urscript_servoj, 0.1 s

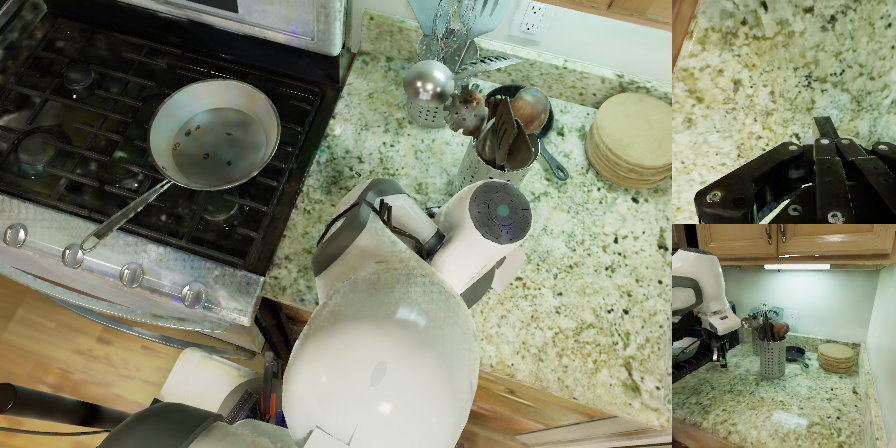R joints -3 -18 -1 -164 23 157 36, 401 -21 150, 22 13 -97, 84 48 26, 0. Camera 43 -2 964, 39 16 -91, 39 -92 0
servoj([-0.0501, -0.3071, -0.0240, -2.8627, 0.3938, 2.7447, 0.6265])
rq_move(255)

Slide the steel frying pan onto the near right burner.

servoj([-0.0581, -0.3357, 0.0709, -2.8701, 0.3212, 2.7485, 0.6933])
